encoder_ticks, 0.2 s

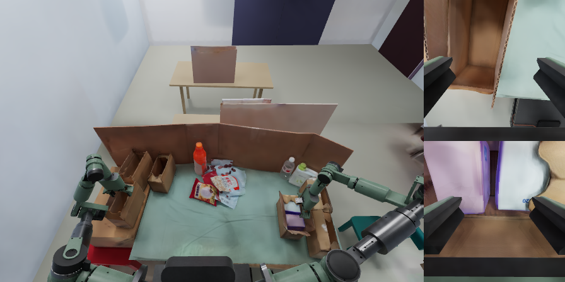R joints -7 13 -6 -108 94 71 -42, 366 -526 168, -2 1 -100, 100 -9 -2, 68. L joints 35 62 -79 -110 -72 142 -67, 414 457 270, 1 0 -100, 4 -100 1, 75. Camera -77 -31 1254, 67 0 -75, -1 -100 -1
1974,2195,1978,824,3116,2861,1570,68,2441,2758,1152,796,1231,3663,1287,75

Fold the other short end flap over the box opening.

1943,2140,2021,726,3192,2948,1594,70,2441,2761,1153,793,1229,3665,1281,75
